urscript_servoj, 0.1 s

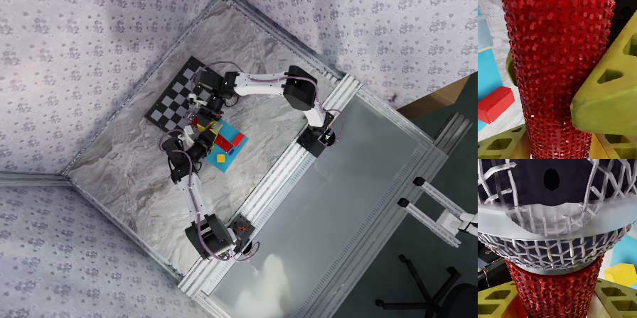R joints 25 118 89 -30 -64 39, 356 25 159, -17 91 -38, -3 -39 -92, 39. L joints -24 100 62 -13 62 -46, 306 21 161, -5 -92 -38, 5 -38 92, 39. Camera 113 105 1087, 7 -8 -99, -78 -63 0
servoj([0.4276, 2.0676, 1.5474, -0.5268, -1.1226, 0.6729]) # right
rq_move(149) # right
servoj([-0.4103, 1.7394, 1.0823, -0.2350, 1.0749, -0.8084]) # left
rq_move(149) # left

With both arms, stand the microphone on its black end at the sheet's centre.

servoj([0.4276, 2.0672, 1.5469, -0.5259, -1.1223, 0.6734]) # right
rq_move(255) # right
servoj([-0.4100, 1.7274, 1.0712, -0.2258, 1.0452, -0.8225]) # left
rq_move(164) # left
